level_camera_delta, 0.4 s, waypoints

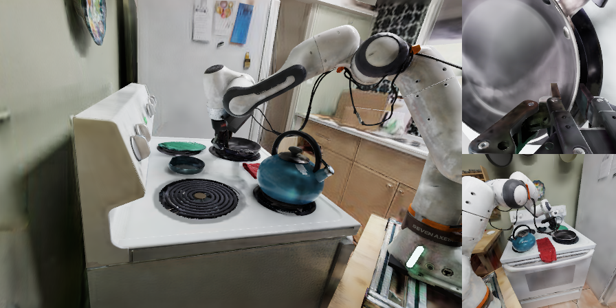R 11 295 922, 21 91 36, -46 42 -78, 24. Camera 320, 4 32 95, 99 -13 0

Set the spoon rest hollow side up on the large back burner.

R478443467486498507504
